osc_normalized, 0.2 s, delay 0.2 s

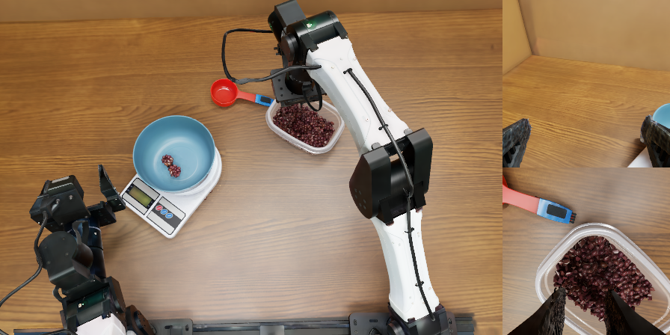R 460 -62 115, 10 4 -99, 18 -98 -2, 28. L 275 344 180, 95 27 -17, 27 -96 0, 90. Camera 31 28 897, 34 0 -94, -3 -100 -1

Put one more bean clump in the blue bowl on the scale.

[-0.032, -0.016, -0.034, -0.063, 0.020, 0.201, 0.37, 0.000, 0.000, 0.000, 0.000, 0.000, 0.000, -1.00]
